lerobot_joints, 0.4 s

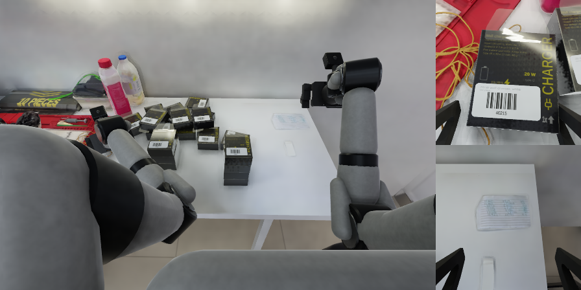R joints -11 0 6 -122 -20 86 -24, 626 -245 184, 72 -2 -70, -2 -100 1, 90. L joints -15 -18 45 -89 -34 51 -17, 598 429 23, 59 35 -73, 51 -86 0, 90. Torso joints 679. Base. Camera 64 63 562, 70 0 -72, 0 -100 0
{"right_j1.pos": -11.2, "right_j2.pos": 0.5, "right_j3.pos": 6.1, "right_j4.pos": -121.8, "right_j5.pos": -20.2, "right_j6.pos": 86.5, "right_j7.pos": -24.5, "right_grip.pos": 100, "left_j1.pos": -15.4, "left_j2.pos": -17.6, "left_j3.pos": 44.9, "left_j4.pos": -89.4, "left_j5.pos": -34.3, "left_j6.pos": 51.1, "left_j7.pos": -16.8, "left_grip.pos": 99, "t1.pos": 679.3, "forward.pos": 0.0, "left.pos": 0.0, "turn_left.pos": 0.0}

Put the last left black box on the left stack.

{"right_j1.pos": -11.2, "right_j2.pos": 0.5, "right_j3.pos": 6.1, "right_j4.pos": -121.8, "right_j5.pos": -20.2, "right_j6.pos": 86.5, "right_j7.pos": -24.5, "right_grip.pos": 100, "left_j1.pos": -14.3, "left_j2.pos": -15.9, "left_j3.pos": 43.8, "left_j4.pos": -90.1, "left_j5.pos": -34.3, "left_j6.pos": 49.8, "left_j7.pos": -19.9, "left_grip.pos": 100, "t1.pos": 679.3, "forward.pos": 0.0, "left.pos": 0.0, "turn_left.pos": 0.0}
